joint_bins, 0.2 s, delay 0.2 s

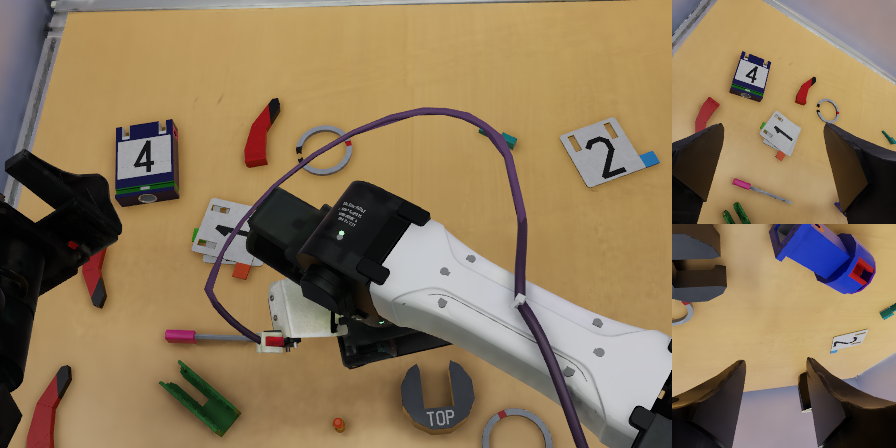R joints 58 122 115 -82 15 -45, 261 -10 134, 21 -13 -97, 96 24 17, 52. L joints -4 44 52 -27 -16 -28, 288 319 286, 93 22 -31, 33 -87 38, 85. Camera 2 -2 854, 43 12 -90, 6 -99 -10

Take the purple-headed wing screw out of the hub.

119 135 132 134 115 71 158 128 128 128 128 128 128 255
